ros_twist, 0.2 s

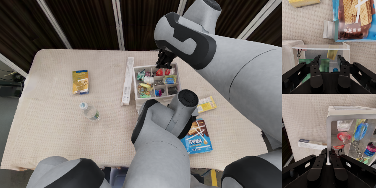R 543 -84 239, -4 34 -94, -99 -17 -2, 5. L 322 -167 51, -2 0 -100, -98 -18 2, 42. Camera 146 -14 849, 37 1 -93, 5 -100 1

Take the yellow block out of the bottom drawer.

right_twist: {linear: {x: 0.000, y: 0.000, z: 0.000}, angular: {x: 0.00, y: 0.00, z: 0.00}}
right_gripper: {position: 0.000}
left_twist: {linear: {x: -0.002, y: 0.002, z: -0.018}, angular: {x: -0.05, y: 0.20, z: 0.01}}
left_gripper: {position: 0.042}
